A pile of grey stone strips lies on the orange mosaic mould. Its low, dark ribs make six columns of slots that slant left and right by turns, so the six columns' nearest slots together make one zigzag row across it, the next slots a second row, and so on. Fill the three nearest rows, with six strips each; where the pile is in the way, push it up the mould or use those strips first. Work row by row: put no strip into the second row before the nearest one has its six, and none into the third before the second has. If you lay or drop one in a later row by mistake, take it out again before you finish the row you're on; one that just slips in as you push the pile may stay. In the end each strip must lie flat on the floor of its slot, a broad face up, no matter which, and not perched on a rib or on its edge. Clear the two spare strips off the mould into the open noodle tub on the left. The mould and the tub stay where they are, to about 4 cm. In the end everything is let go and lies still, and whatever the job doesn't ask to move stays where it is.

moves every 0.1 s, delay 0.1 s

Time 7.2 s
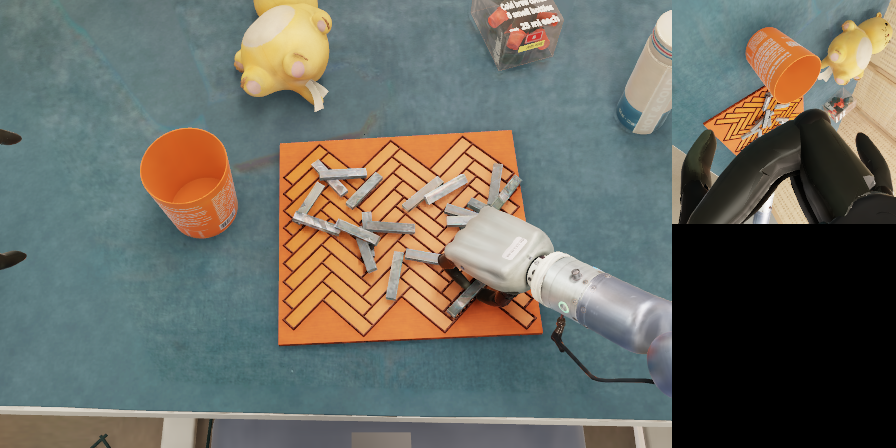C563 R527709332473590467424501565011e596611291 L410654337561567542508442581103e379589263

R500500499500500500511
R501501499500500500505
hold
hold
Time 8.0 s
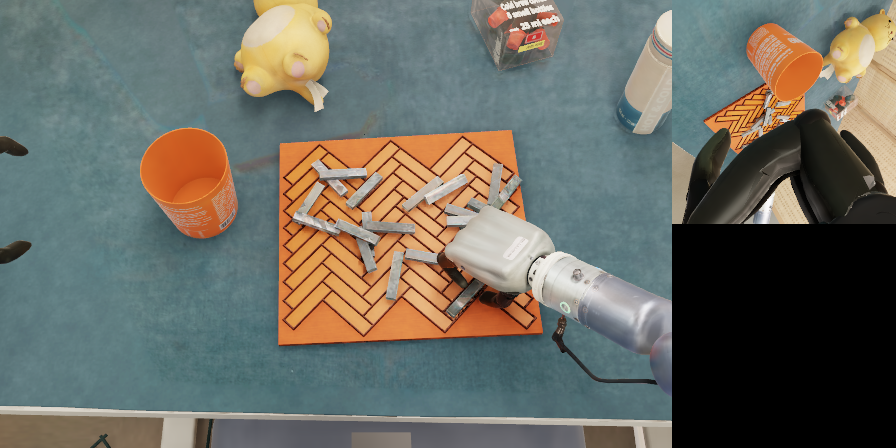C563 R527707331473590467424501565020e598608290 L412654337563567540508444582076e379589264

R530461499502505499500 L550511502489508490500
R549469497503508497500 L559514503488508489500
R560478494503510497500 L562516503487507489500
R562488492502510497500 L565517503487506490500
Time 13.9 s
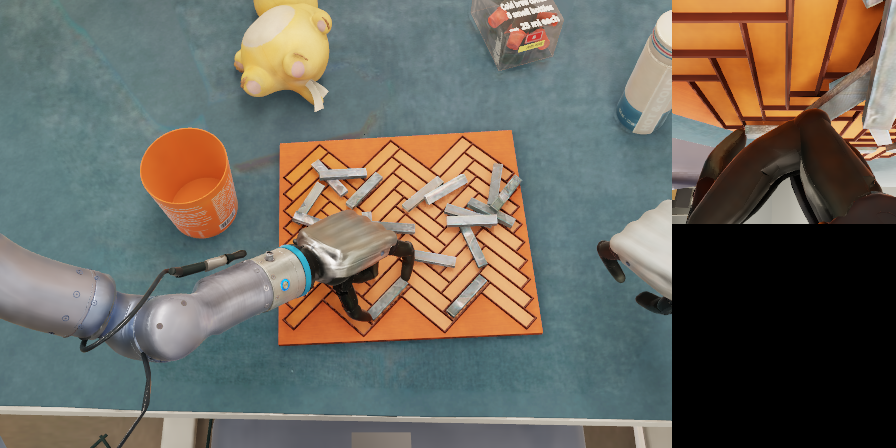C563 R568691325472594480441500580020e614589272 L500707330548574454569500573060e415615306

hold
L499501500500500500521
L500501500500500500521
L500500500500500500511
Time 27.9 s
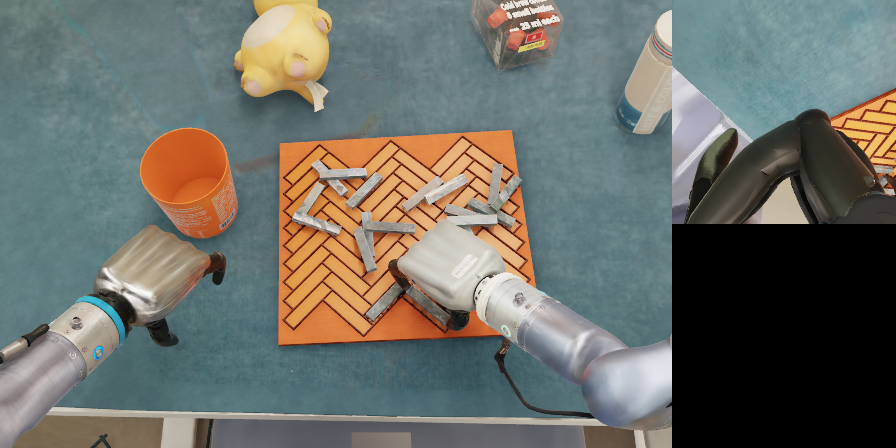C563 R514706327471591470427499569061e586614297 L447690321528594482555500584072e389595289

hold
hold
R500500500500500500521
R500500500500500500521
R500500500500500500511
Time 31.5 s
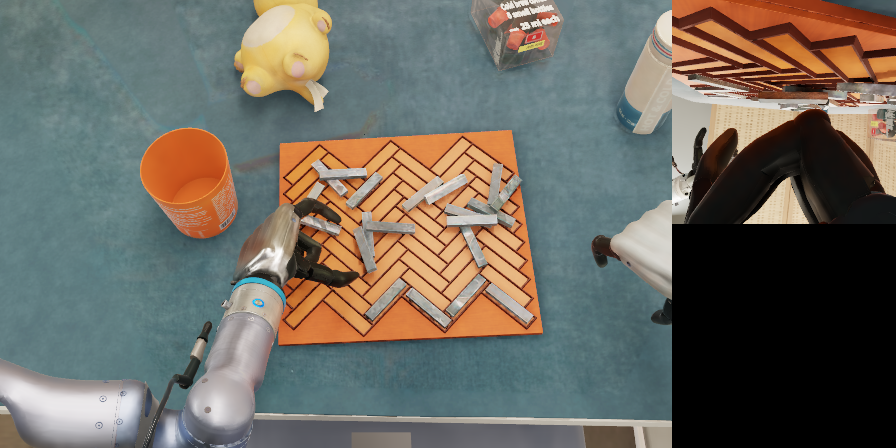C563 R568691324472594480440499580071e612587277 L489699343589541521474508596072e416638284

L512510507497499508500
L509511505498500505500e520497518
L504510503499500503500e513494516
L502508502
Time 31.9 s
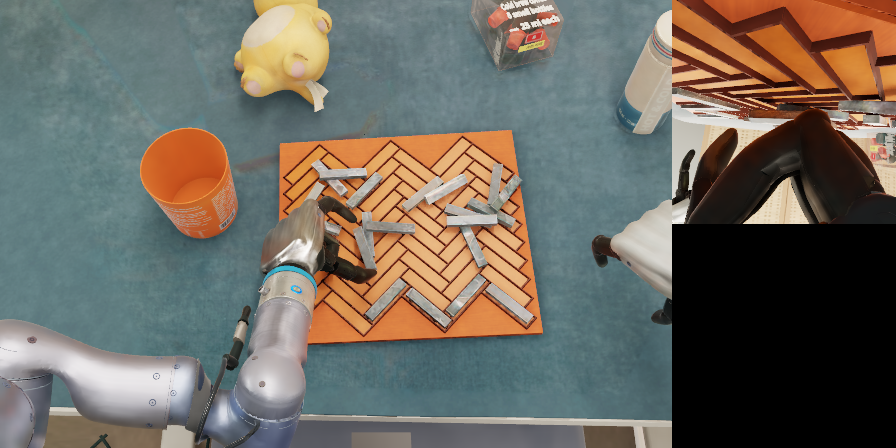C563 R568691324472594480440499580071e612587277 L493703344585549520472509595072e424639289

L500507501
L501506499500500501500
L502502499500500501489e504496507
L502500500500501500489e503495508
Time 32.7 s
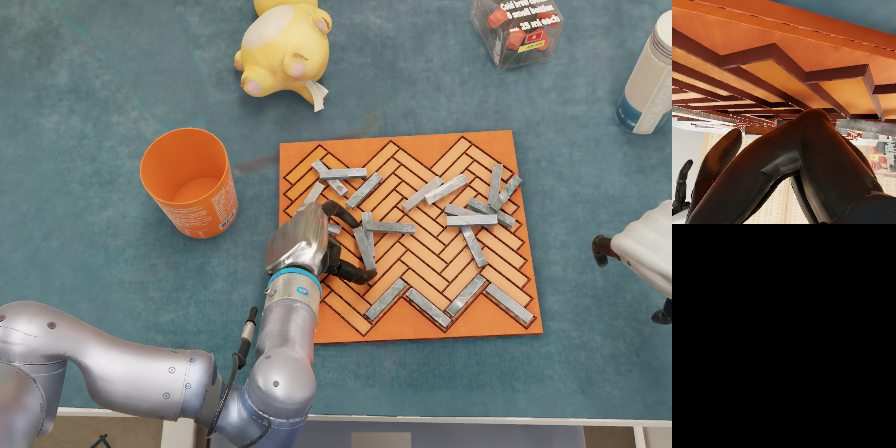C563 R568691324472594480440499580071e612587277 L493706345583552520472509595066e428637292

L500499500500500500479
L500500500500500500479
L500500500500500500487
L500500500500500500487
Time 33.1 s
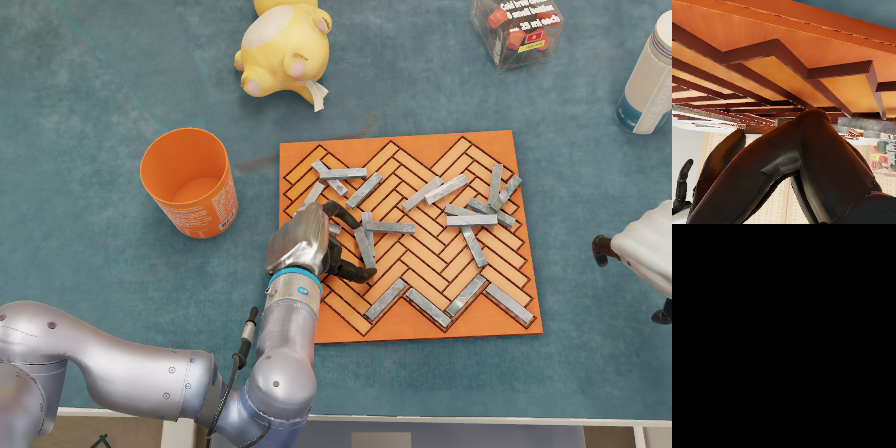C563 R568691324472594480440499580071e612587277 L493706345583552520472509595060e427637293

L500500500500500500487
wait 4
L500492500501501500490
L499483499501502501490
L494482495502510503490
L489485491502518504490e469472515
L483491488503523507490e463464515
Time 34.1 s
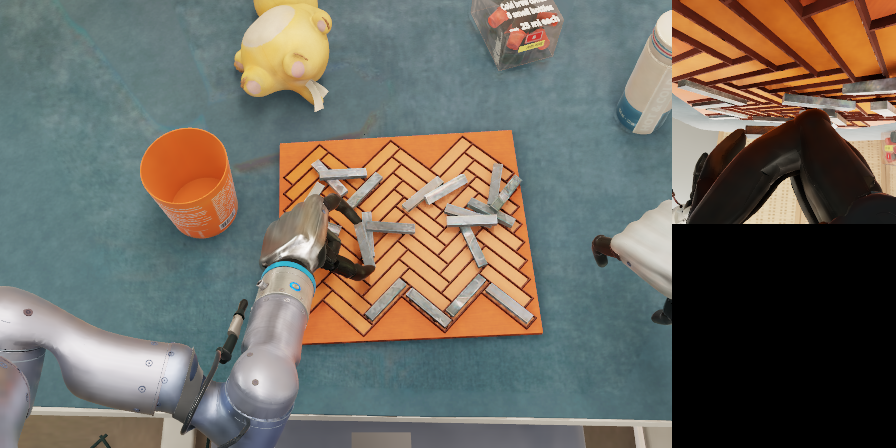C563 R568691324472594480440499580071e612587277 L493700343584553512482507598060e422632295

L482494486504527508490
L483498484504528508490
L480502484504527508490
L481505484503528508490
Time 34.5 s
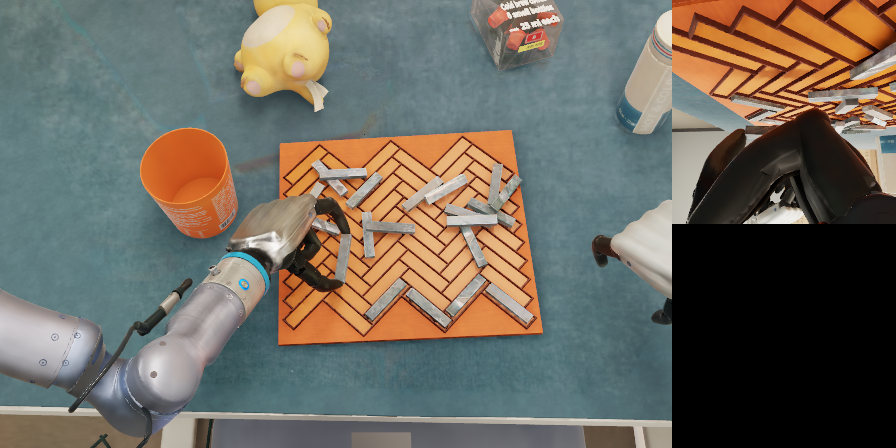C563 R568691324472594480440499580071e612587277 L487698339579560488514501599060e410619300

L480508484503528509490
L481512485504527509490
L482515485504526509490
L485517489503519507490
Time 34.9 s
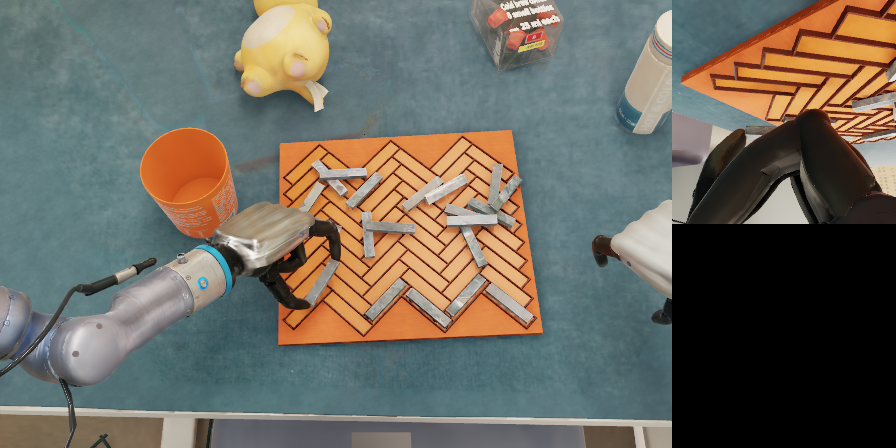C563 R568691324472594480440499580071e612587277 L481700332563569463552499585060e403607301

L489517493502513505490
L495513496501507503490
L498510497501503502490
L500505499
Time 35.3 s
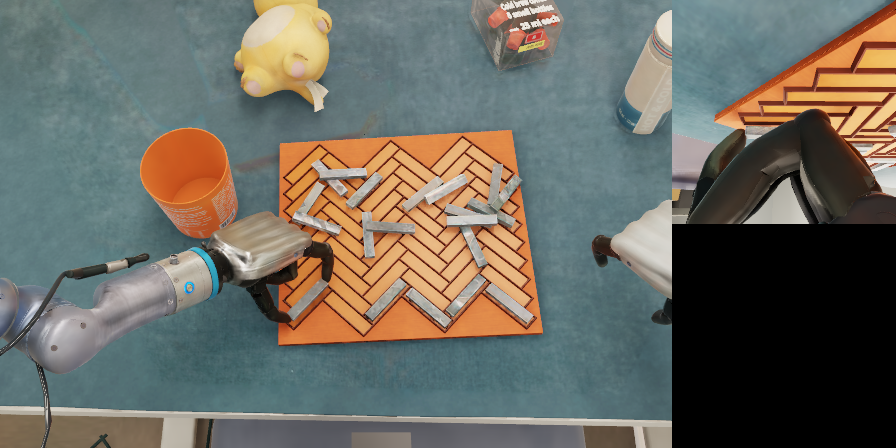C563 R568691324472594480440499580071e612587277 L476706329549574454568500573060e403606301

L500502499
hold
hold
hold
L499501499500500500521
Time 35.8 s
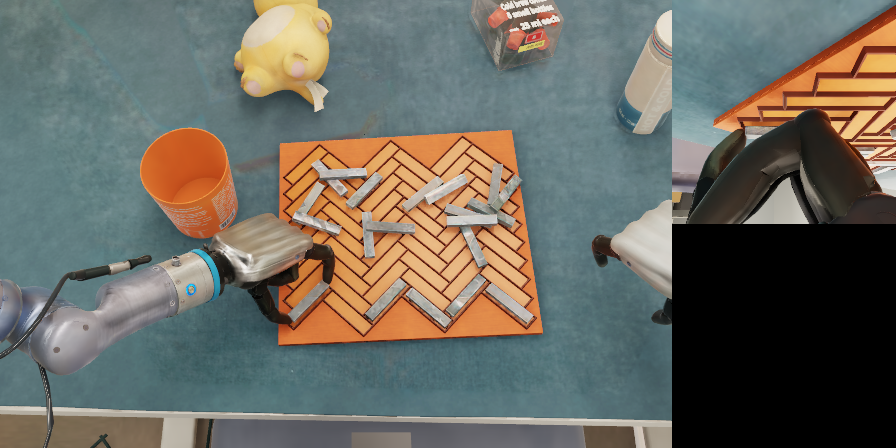C563 R568691324472594480440499580071e612587277 L476707329548575454569500573060e403607301

L499501499500500500521
L500500499499500500511
L500500500
hold
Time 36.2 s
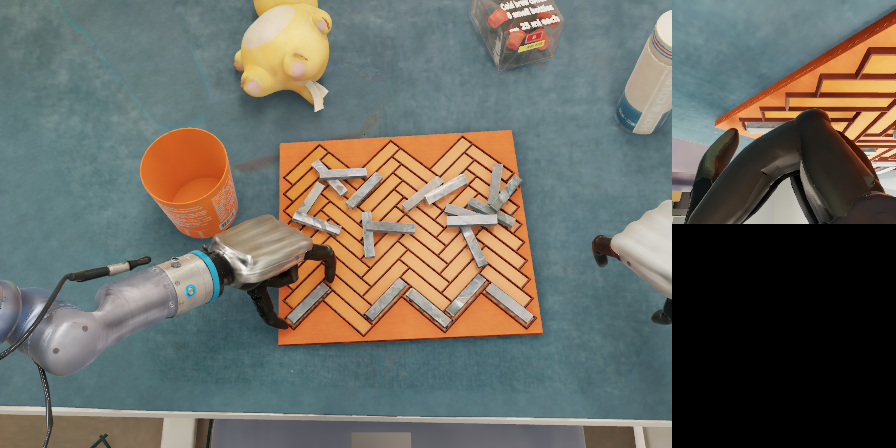C563 R568691324472594480440499580071e612587277 L476707329549574454569501573071e403607301

hold
hold
L500491502
L501482503500499501500
L503477519501493506460
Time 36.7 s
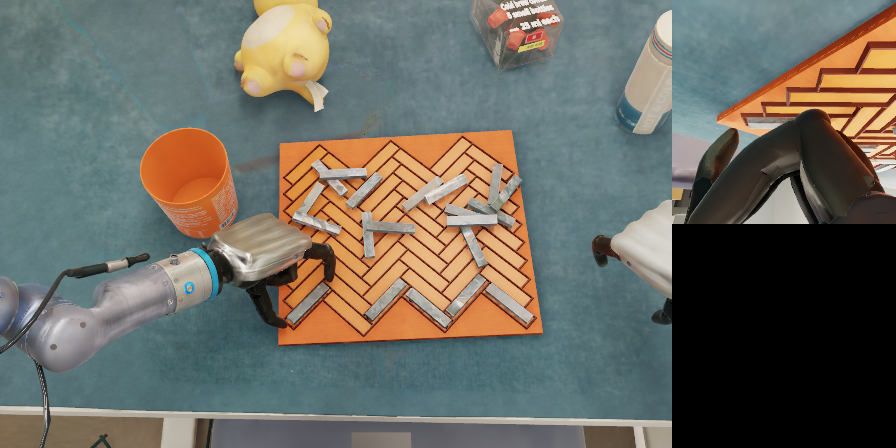C563 R568691324472594480440499580071e612587277 L476705329548575454569501573071e404605303

L505477531500488510460
L509482540500484512470
L508490545501482515488
L508496537500485513500
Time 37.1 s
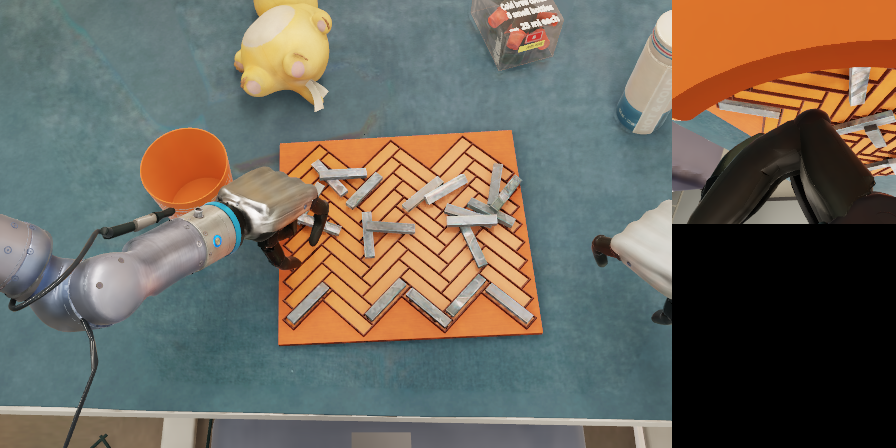C563 R568691324472594480440499580071e612587277 L477698343541584464553510584023e413595311

L508500530500489510500
L504504520501492507500
L504504512501495504500
L501504504500498502500
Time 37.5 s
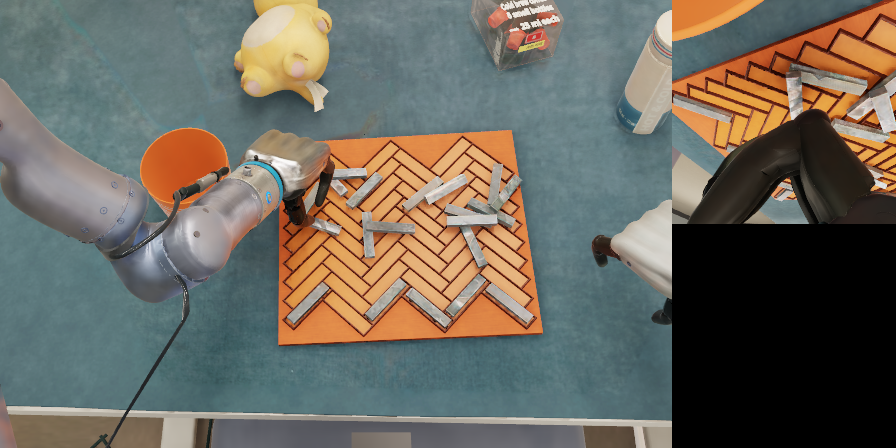C563 R568691324472594480440499580071e612587277 L479698354535589471538515591020e431591318

L501501502
hold
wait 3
L500507499
L499514499
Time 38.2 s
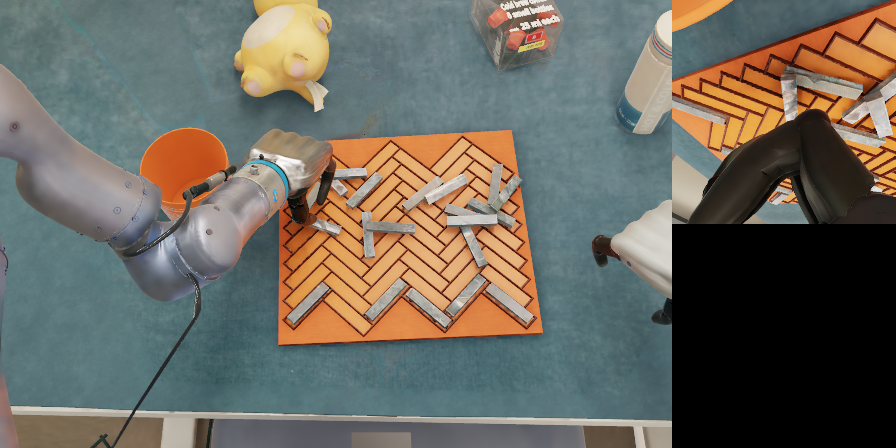C563 R568691324472594480440499580071e612587277 L480699355534590472537515592020e433592318

L499518498
L499518499
L500515499
L500512499
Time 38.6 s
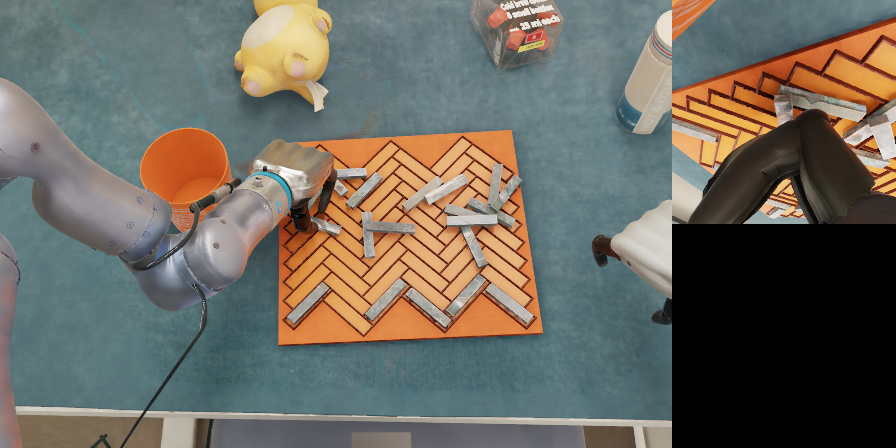C563 R568691324472594480440499580071e612587277 L479706355534590472537515592020e434597318

L500509499
L500507499
L500504499
L500501499
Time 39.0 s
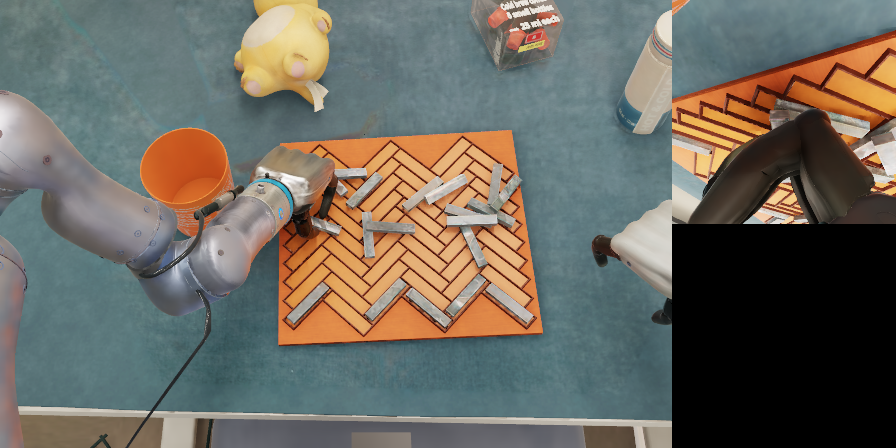C563 R568691324472594480440499580071e612587277 L480709355534590472537515592020e434600317

hold
hold
hold
L499500499499500500481
L500500500499500500481
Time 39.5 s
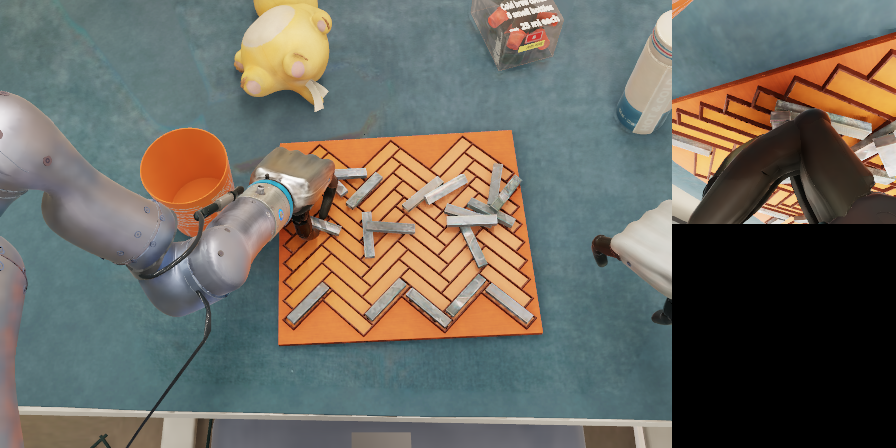C563 R568691324472594480440499580071e612587277 L480709355534589471537515592015e434601317

L500500500500500500493
L500500500500500500493
L500500500500500500493
hold
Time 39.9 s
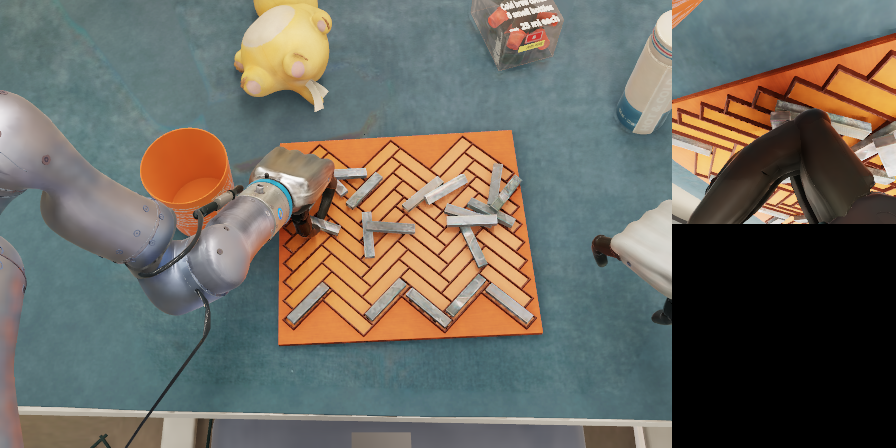C563 R568691324472594480440499580071e612587277 L479709355534589471537516592011e433600317

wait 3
L501492499
L501483498500501500493
L508479486501508496493
L512480472502514493493
L512490461502516492493
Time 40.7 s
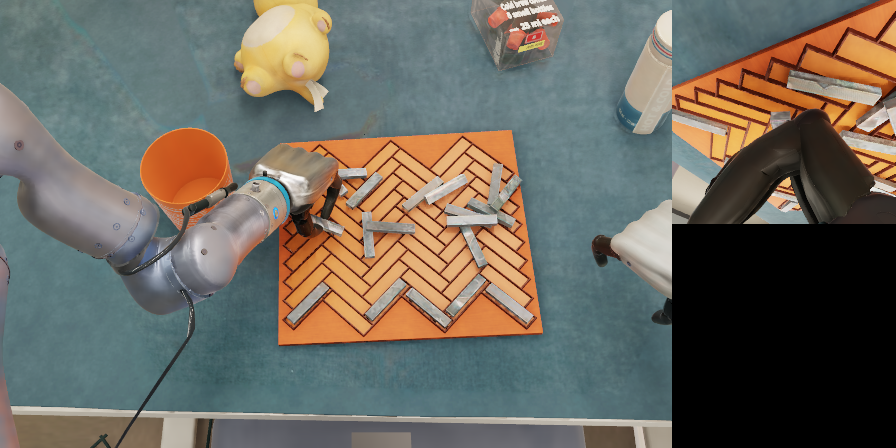C563 R568691324472594480440499580071e612587277 L482703350535588469545514588011e430597317

L512497461502516492493
L510504463501515493493
L509507468501514493493
L507511473501512494493
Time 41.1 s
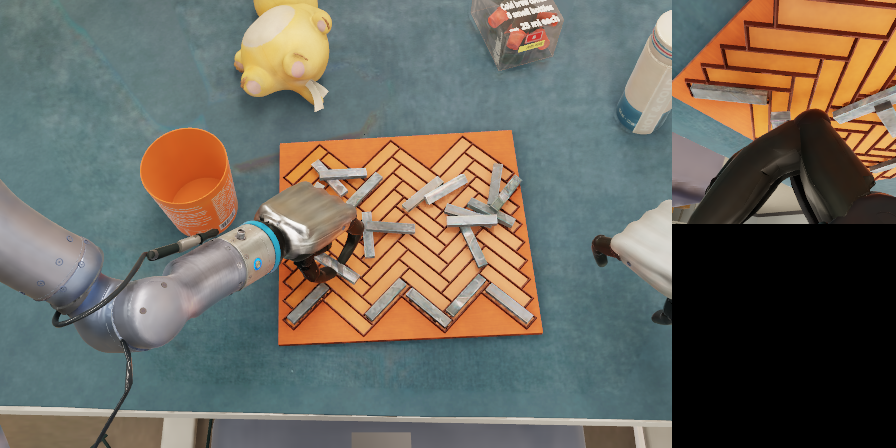C563 R568691324472594480440499580071e612587277 L487702335537585462565505576011e419601313

L506513477501510496493
L504513484501507497493
L503513489500505498493
L501511495
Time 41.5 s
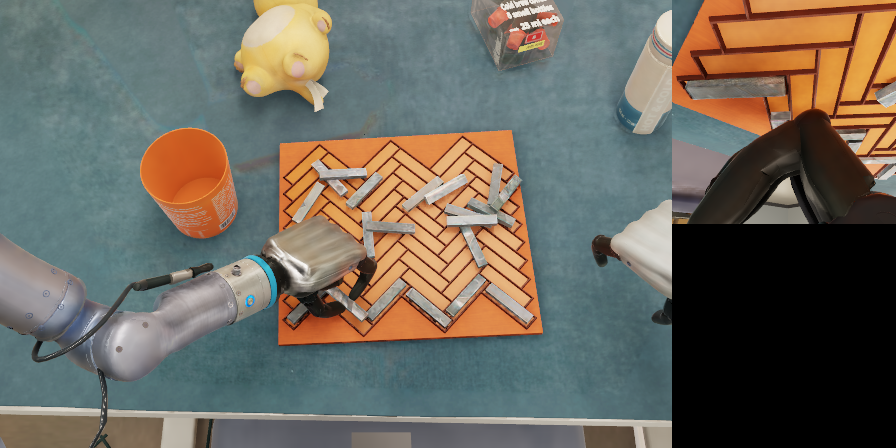C563 R568691324472594480440499580071e612587277 L489706327537583458574500567011e415607309

L501508497
L500504499
hold
hold
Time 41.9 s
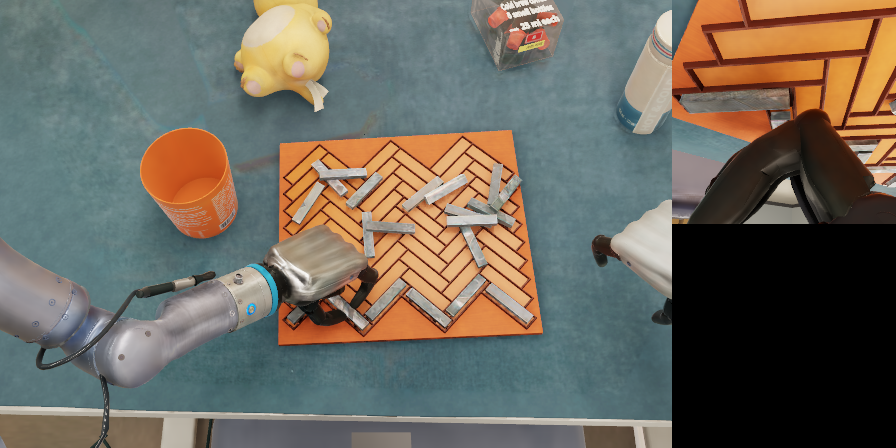C563 R568691324472594480440499580071e612587277 L489709326537583457575500566011e415610308

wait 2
L500500500500500500519
L500500500500500500519
L500500500500500500510
L500500500500500500505
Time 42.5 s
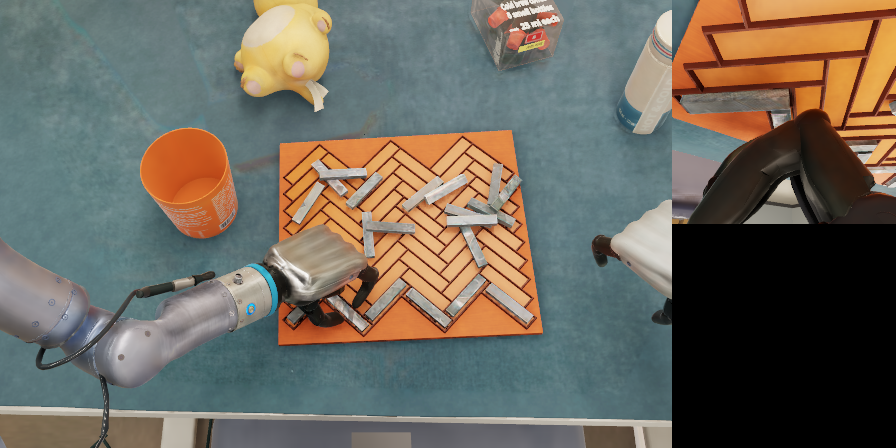C563 R568691324472594480440499580071e612587277 L489709326537583458575500566018e415610308

hold
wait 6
L501491502
L501483504
L503479524503498505500
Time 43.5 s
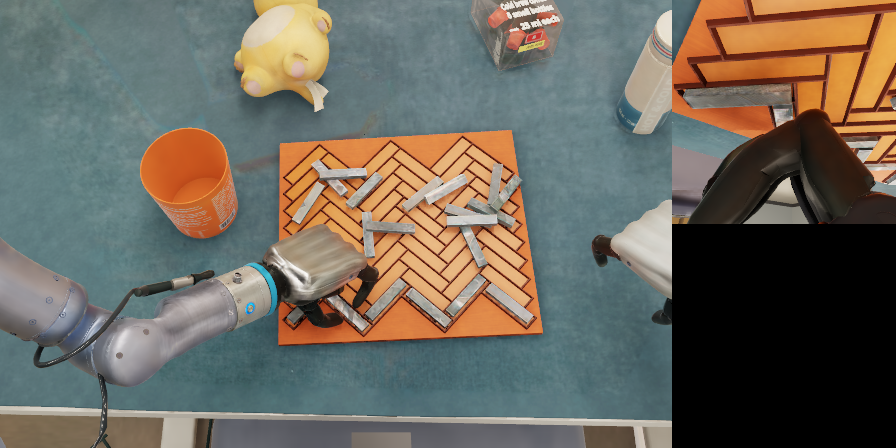C563 R568691324472594480440499580071e612587277 L489707326537582457575501566020e416608309

L504479541506497509500
L509482554507496510540
L509488559507495512540
L509493556507495511533
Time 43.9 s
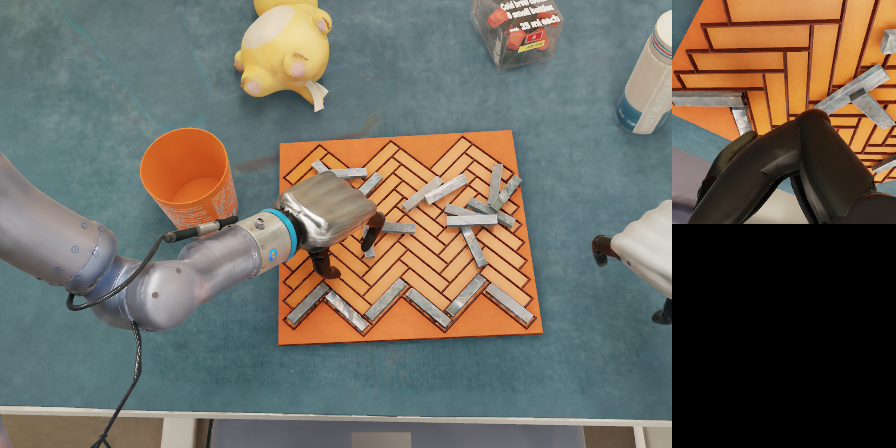C563 R568691324472594480440499580072e612587277 L490701343527590466571505570047e425598315

L510496550506496510519
L507500539505497508509
L506501532504498507500
L503504520502499505500
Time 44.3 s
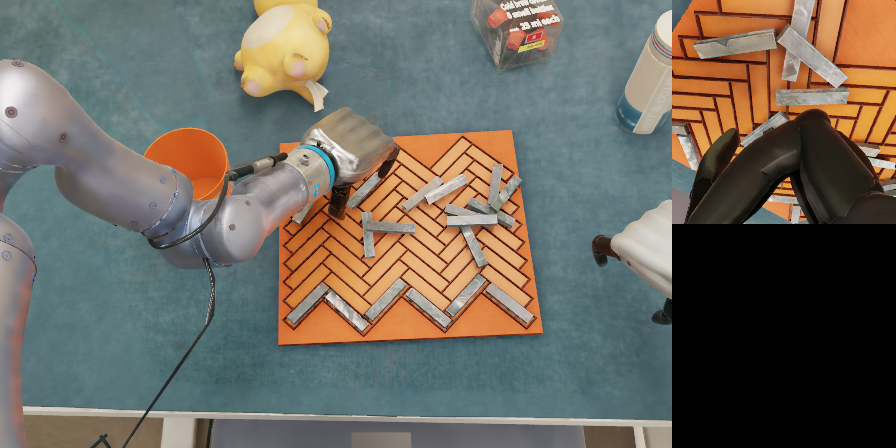C563 R568691324472594480440499580072e612587277 L493700362516595475566508575070e440594319

L504503513502500503500
L501503505
L501501501
hold
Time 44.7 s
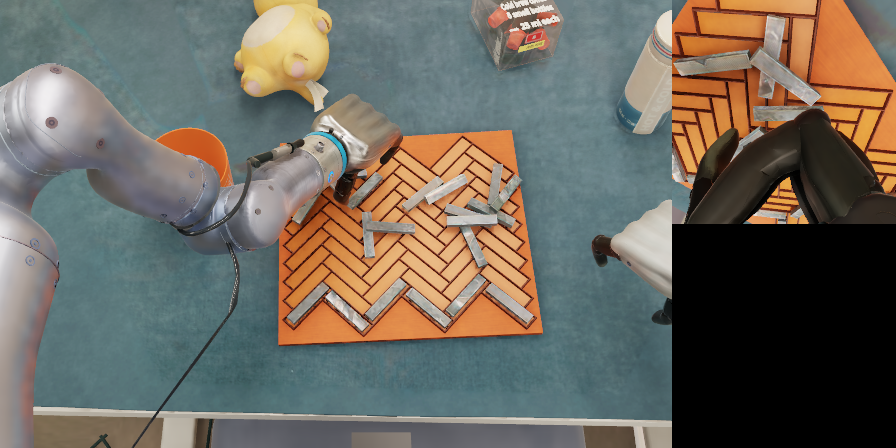C563 R568691324472594480440499580072e612587277 L494701367513597478565509576070e445595318

hold
L501506500
L501512500
L500514499
L499513499
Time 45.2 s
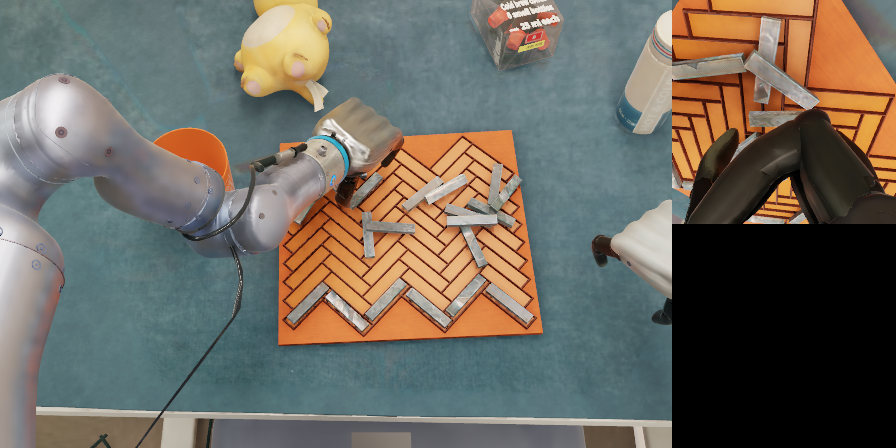C563 R568691324472594480440499580072e612587277 L495704367513597478565509575070e445598318

L499510500
L499507499
L500503500500499499490
L500501500500499499490
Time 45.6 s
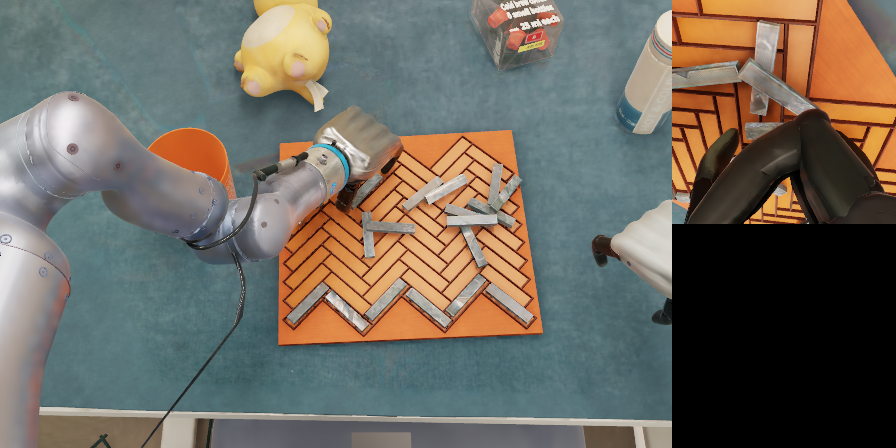C563 R568691324472594480440499580072e612587277 L494707367513597478565509576070e445601317

hold
hold
hold
hold
L500500500500500500479
